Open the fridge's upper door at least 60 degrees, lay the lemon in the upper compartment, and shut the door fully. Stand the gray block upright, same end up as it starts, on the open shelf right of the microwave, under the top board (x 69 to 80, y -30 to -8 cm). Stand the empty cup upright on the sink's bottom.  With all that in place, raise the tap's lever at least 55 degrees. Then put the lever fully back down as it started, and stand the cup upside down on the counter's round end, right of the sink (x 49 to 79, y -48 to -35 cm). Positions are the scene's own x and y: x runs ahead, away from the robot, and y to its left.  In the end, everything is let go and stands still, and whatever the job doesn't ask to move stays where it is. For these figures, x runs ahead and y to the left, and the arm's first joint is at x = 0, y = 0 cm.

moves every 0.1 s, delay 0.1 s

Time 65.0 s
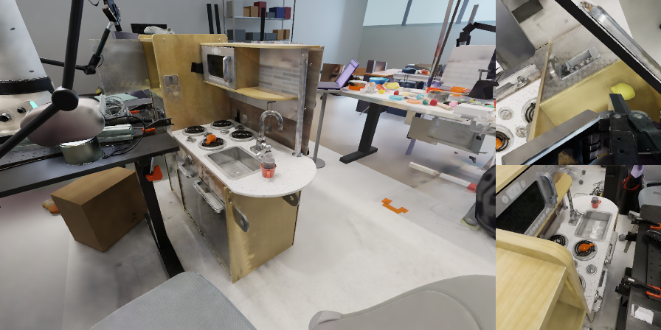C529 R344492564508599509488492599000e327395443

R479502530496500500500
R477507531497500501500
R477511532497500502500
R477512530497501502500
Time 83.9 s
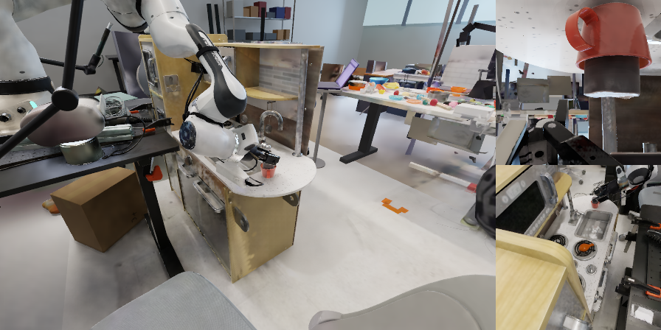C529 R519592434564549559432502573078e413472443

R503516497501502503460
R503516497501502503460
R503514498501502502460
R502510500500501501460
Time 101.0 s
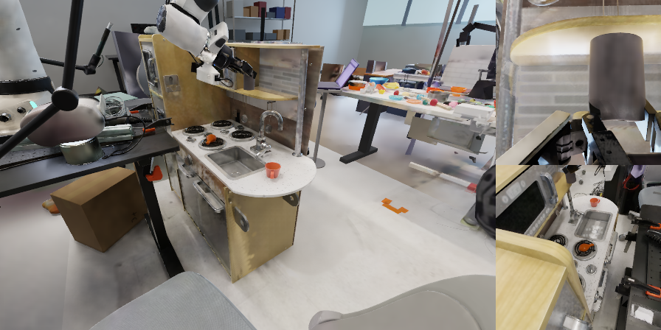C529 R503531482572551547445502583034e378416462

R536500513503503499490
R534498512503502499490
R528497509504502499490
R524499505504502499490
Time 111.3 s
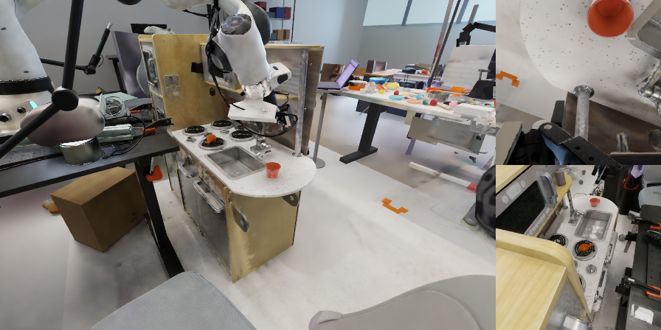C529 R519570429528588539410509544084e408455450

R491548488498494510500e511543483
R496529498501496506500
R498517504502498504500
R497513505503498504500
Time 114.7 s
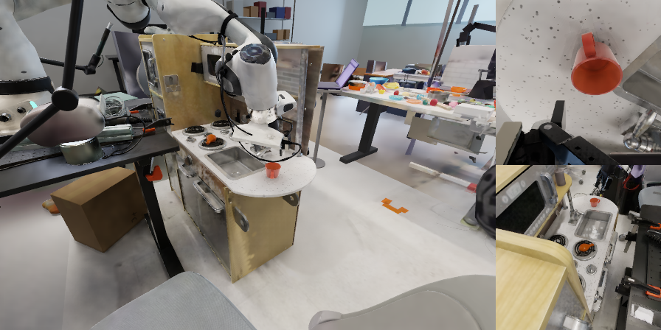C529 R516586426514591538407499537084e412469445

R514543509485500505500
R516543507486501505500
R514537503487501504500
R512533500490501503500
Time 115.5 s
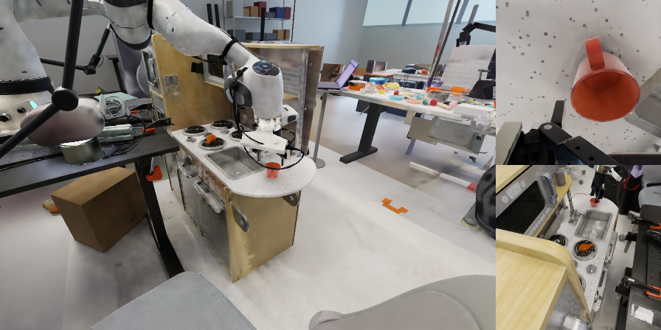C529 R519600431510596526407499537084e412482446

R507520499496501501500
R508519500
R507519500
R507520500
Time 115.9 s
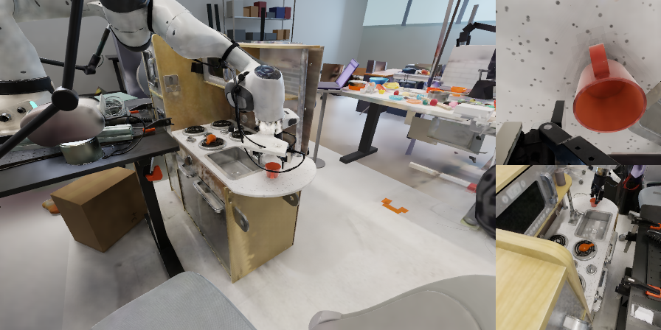C529 R520602431509596525407499536084e412484444

R505519500
R505516500
R504514499497501500460
R504512499498502500460
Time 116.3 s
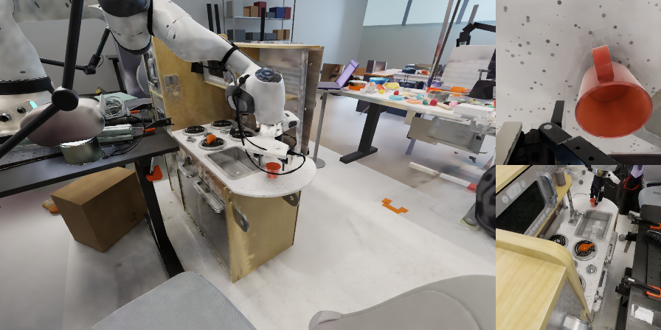C529 R520604431509596525407499536082e412487443

R504512499498502500460
R503512499498502501460
R504510500498501500460
R503510501498500500460
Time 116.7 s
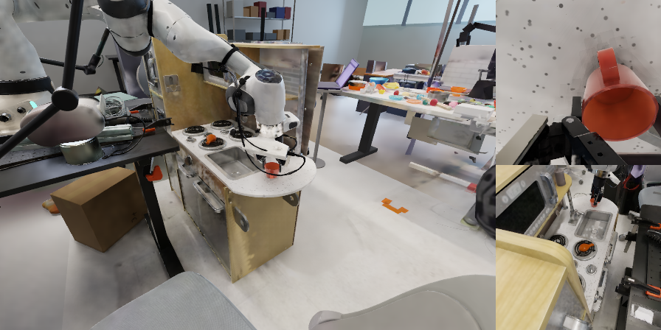C529 R521605431509597524407499538059e412487442

R501510501498499500460
R499510501498499500460
R498510501
R498509501
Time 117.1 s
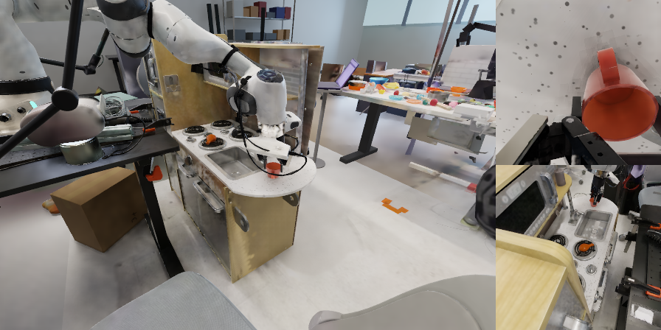C529 R522605431509597524407500538059e412488441

R498509501
R498509501
R498509501
R498509501
R498509501
R498509501
R498509501
R498509501
R498509501
R498509501
R498503501
R498497501
R496480502499500500490
R495462503499501500490
R483459512499508501490
R471459522499514501490
R469468523500513501490
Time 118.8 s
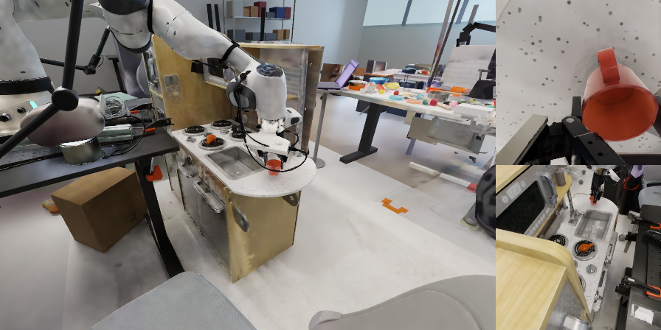C529 R522600431510597522409500541059e412484444

R459478528500516501490
R453484528501519501490
R455486524501519500490e481450542
R452485526502520500490
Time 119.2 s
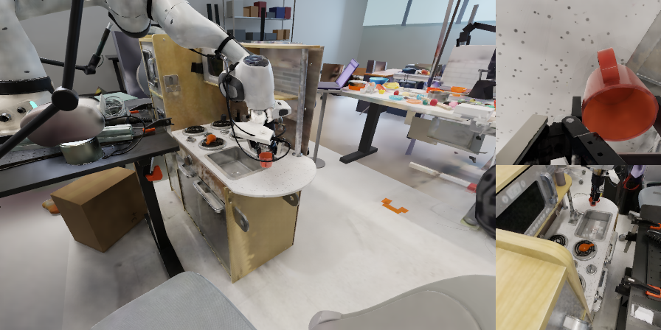C529 R514597438513597519416501554059e409474457

R451483530503521500490
R455482527503520500490
R453482529503521500490
R452482530502522499490
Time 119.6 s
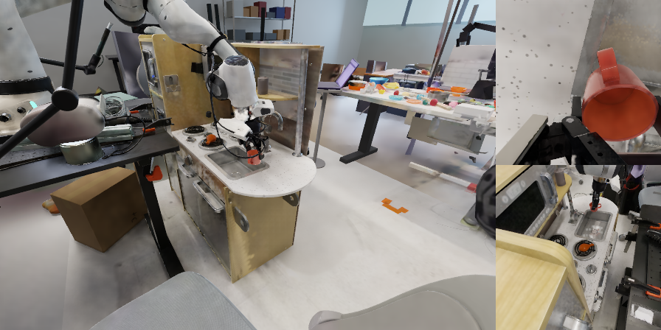C529 R504598444516597516427501569059e404466466

R457483526502519499490
R457491526502518499490
R459498525502518499490
R467511519503515499490
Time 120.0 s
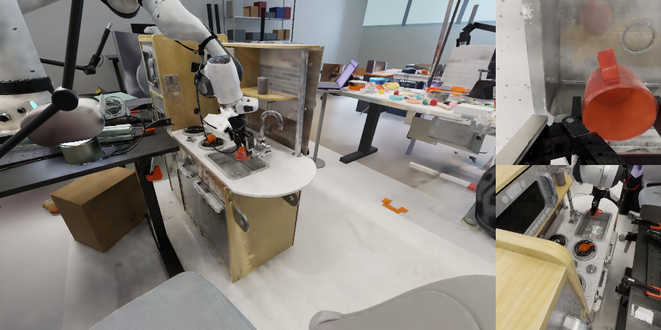C529 R494598452519597512441502581059e399461474

R475522514502511500490
R484520508502507500490
R493524502501505499490
R500526501501504498490
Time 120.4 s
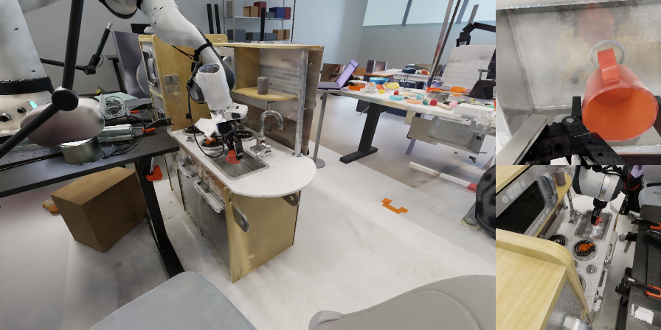C529 R485606457519597512449500586059e397463477

R505527502501502498490
R507525502
R508517501500501497490
R509513501500501497490
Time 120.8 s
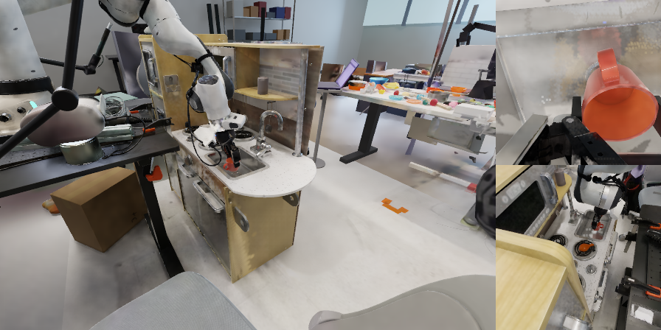C529 R483615457518598511451499587059e398469477

R509509502501501497490
R509507502501501497490
R508504501501501497490
R508504500501501497490
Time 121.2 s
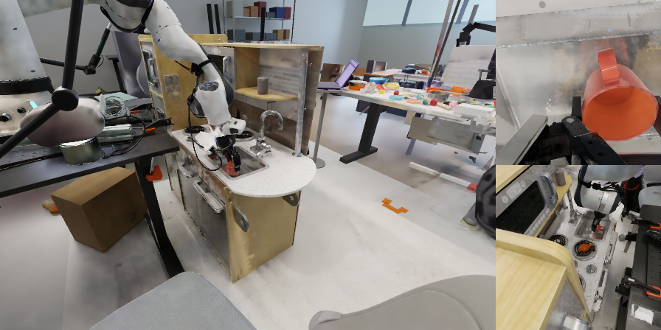C529 R484619458519598511451500587059e398473477

R507504501501501497490
R507503501
R507503501
R507502501
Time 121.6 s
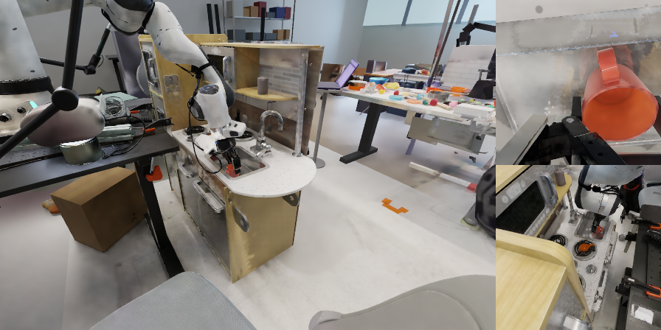C529 R484621457519598511451499587059e399475476

R507500501
R506500501
R505500500501500498519
R504500500501500498519
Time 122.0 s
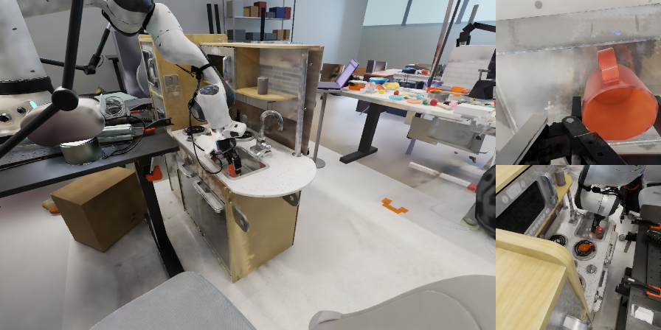C529 R484622458520597511451500587059e399476476

R504500500501500498519
R504499500500499498512
R504498500
R503497501
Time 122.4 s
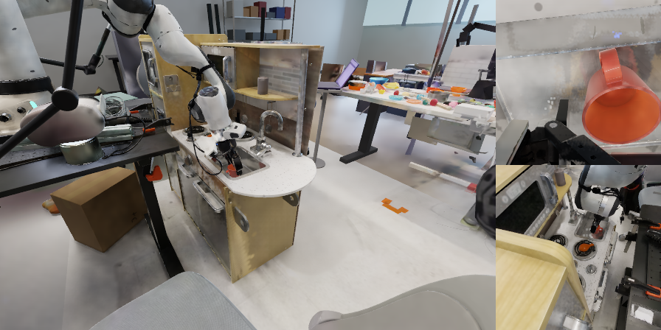C529 R485623457521597512452500588078e399477476

R501497501
R500497500
R499498500
R499498500
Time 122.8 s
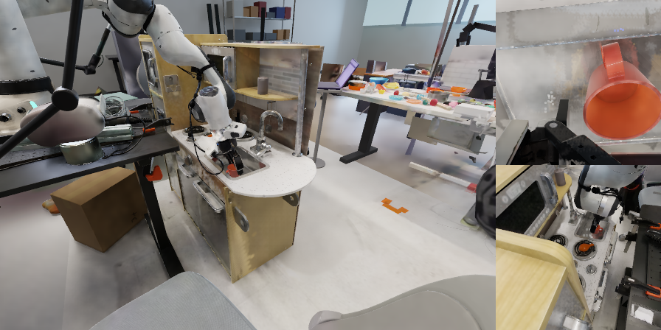C529 R486622458521597512451500587078e399477476

R499498500
R499498500
R499498500
R499498500
R499498500
R499498500
R499498500
R499498500
R499498500
R499498500
R499498500
R498499499
R498499499
R498500499
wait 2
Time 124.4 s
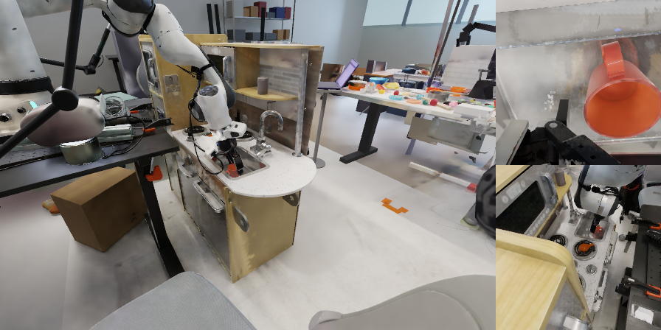C529 R486622458522597512451500587078e399477476

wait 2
R497482499
R495464497
R498454496504499495491
R500449497507497491491
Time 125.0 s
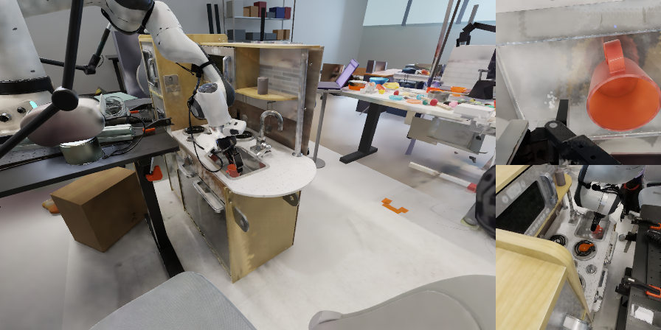C529 R486618457522597511451502587076e398473476

R504453497512496486483
R508458496514495483489
R513464497516493481480
R518467498516493480488
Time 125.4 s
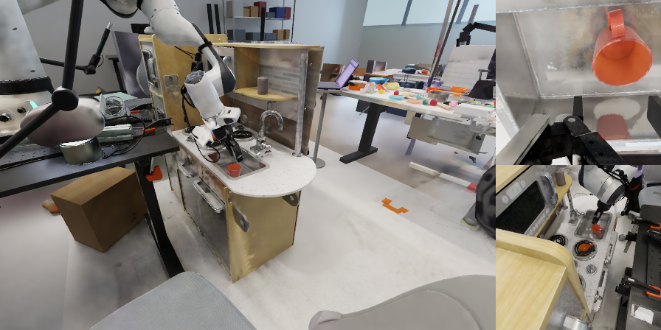C529 R487605456535592520448501586057e398462475

R527473501516493479486
R534479504516493478500
R541487508516492478495
R544494509515493478500
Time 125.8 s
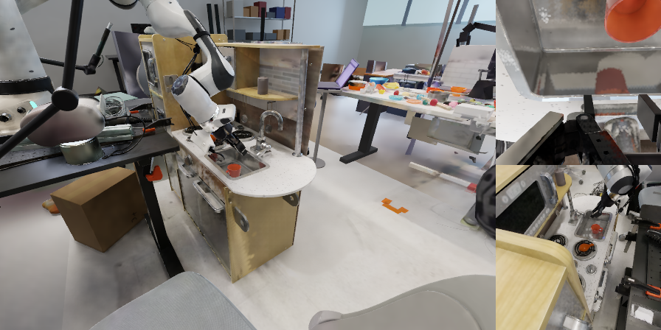C529 R493598456550579536443499582042e401457470

R536500506510495483500
R532512507506497489500
R528520510503497495500
R524521512502498497500
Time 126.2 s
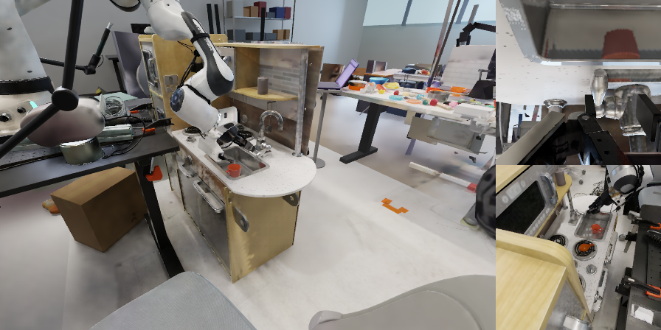C529 R501595457560566545440500580040e403459465

R523521512502498498500
R522521509
R521520506
R518518503
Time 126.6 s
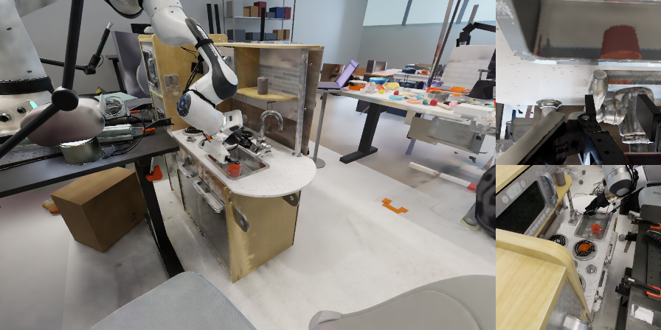C529 R505598461559565547437501578040e404463465

R517518502
R516518502
R516517503
R516517503
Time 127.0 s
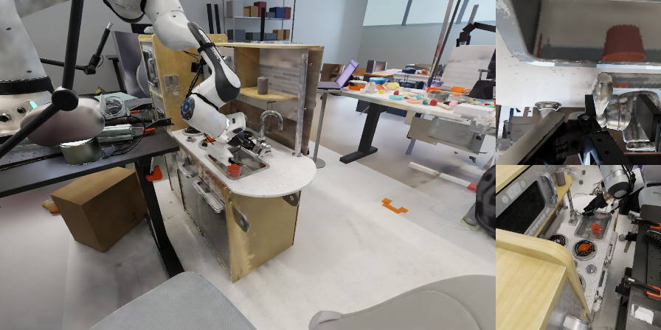C529 R507600462559564548437501577040e405467465

R515517503
R513516502
R511514500
R510513499501503501500
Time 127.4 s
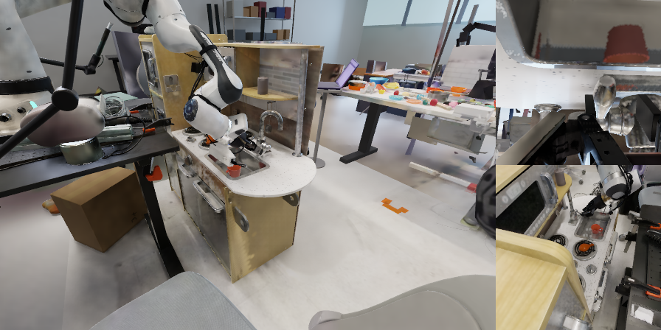C529 R509601463559564548436501577040e405469465

R509512499501503501500
R509511499502503501500
R508511500
R508510500
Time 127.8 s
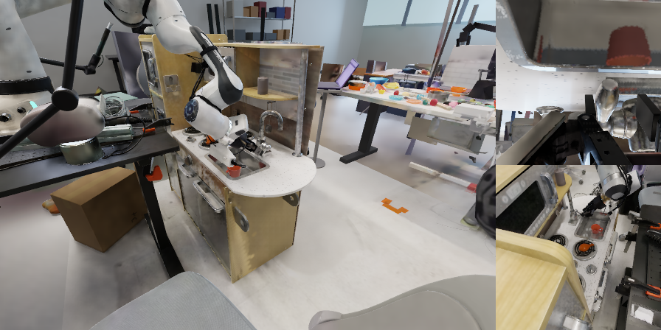C529 R509602463560565547438501578040e406470465

R507507501
R506503502
R504499502
R501497502
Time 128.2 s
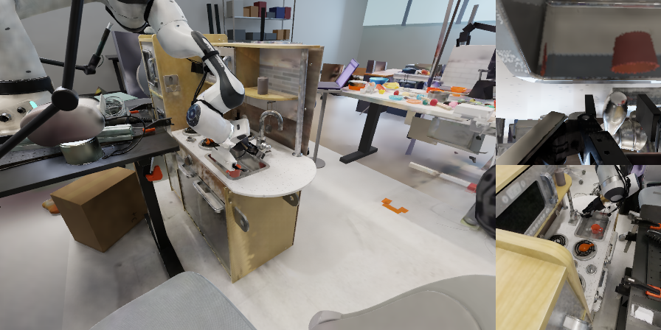C529 R511605462560564547439499579040e406473463

R500497501
R498498500
R498498500
R498498500
R498498500
R498498500
R498498500
R498498500
R498498500
R498498500
R497498500
R498498500
R498498500
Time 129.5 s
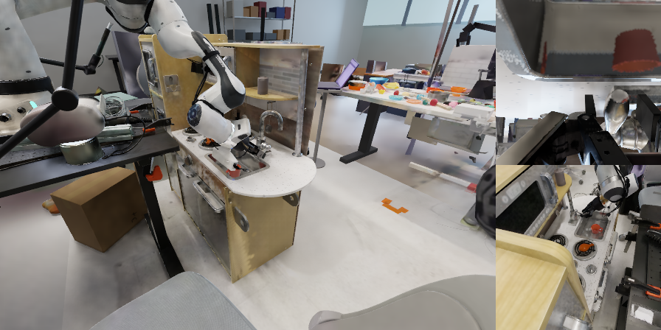C529 R512605463560564547439499579040e406473463

R499498500
hold
hold
hold
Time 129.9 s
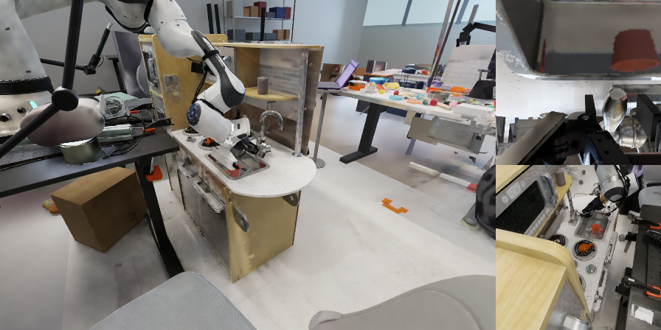C529 R511605463560564547439499579040e406473463

hold
hold
R500500500499499499461
R500500500499499499461
R500500500499499499464
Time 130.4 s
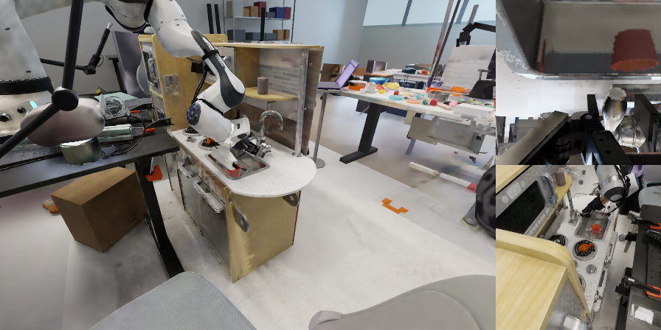C529 R511604463560564547439499579032e406472463

R500500500499499499473
R500501501500499500480
R500501501500499500480
R500501501500499500480
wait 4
R500495501
R501489501
R502482502
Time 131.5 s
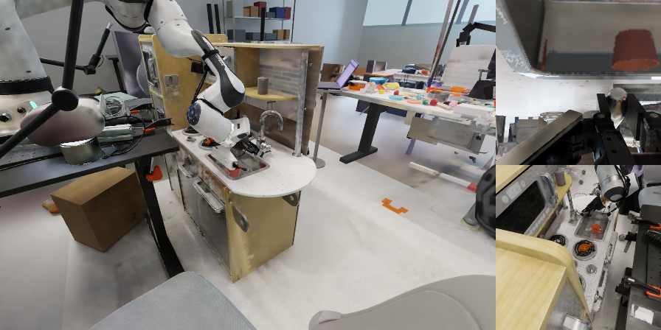C529 R511604462560565547439500579021e406472464

R503474502
R504468503
R505462504
R508460506502502499490
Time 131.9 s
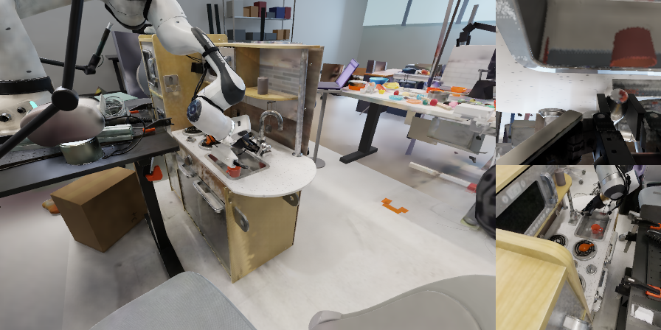C529 R511602462559566547437501577021e406470464

R510460507503503499490
R512461509503503499490
R514462510504503500490
R515465511504503500490
